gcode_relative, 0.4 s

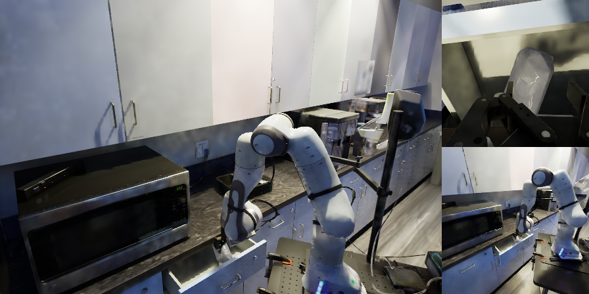R 424 -135 132, 15 -16 -98, 64 77 -3, 74. Camera 111 872 999, 30 -90 -32, -95 -32 0

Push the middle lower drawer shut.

G91 G1 X-47.8 Y67.5 Z22.4 A-0.8 B10.0 C8.6 S55.3
